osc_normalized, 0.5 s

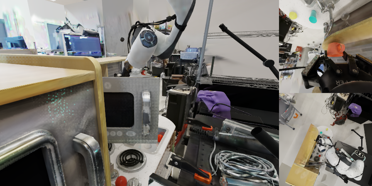R 730 -162 349, 63 -41 -66, 54 84 0, 58. Camera 283 470 537, 46 -84 -30, -88 -48 0

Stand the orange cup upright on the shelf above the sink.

[-0.024, 0.014, 0.006, 0.004, -0.001, -0.003, -0.63]
